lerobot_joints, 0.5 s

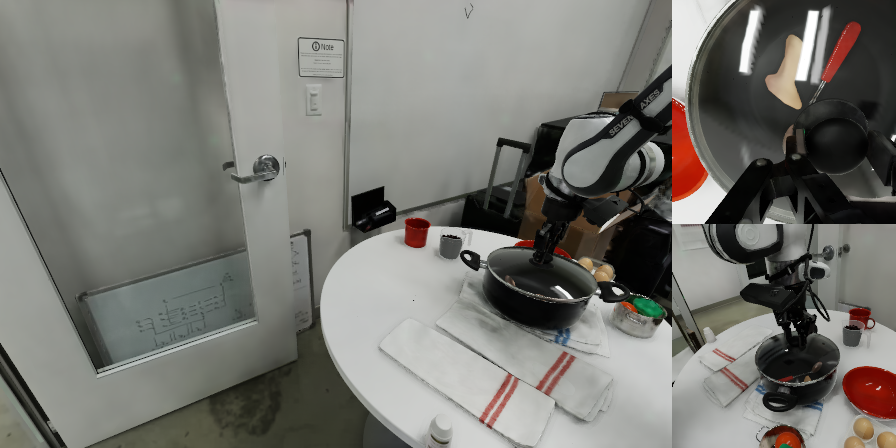R joints -7 46 -4 -110 6 156 -16, 593 -123 157, -1 0 -100, 0 100 0, 46. Camera 345 714 602, 71 -53 -46, -59 -81 1
{"j1.pos": -7.1, "j2.pos": 46.1, "j3.pos": -4.2, "j4.pos": -110.1, "j5.pos": 6.3, "j6.pos": 156.0, "j7.pos": -16.0, "grip.pos": 54}

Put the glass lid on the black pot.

{"j1.pos": -7.3, "j2.pos": 47.3, "j3.pos": -3.9, "j4.pos": -109.1, "j5.pos": 6.6, "j6.pos": 156.5, "j7.pos": -15.8, "grip.pos": 7}
